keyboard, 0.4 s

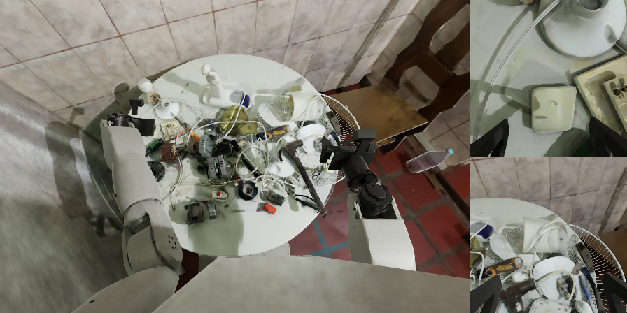R 306 608 282, -1 40 92, 100 -1 1, 89. L -363 848 448, 6 89 46, 99 0 -12, 71. Base. Head 0 69. Camera 914, 0 94 35, 100 0 0

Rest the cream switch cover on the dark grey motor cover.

L> d2 f16 s1
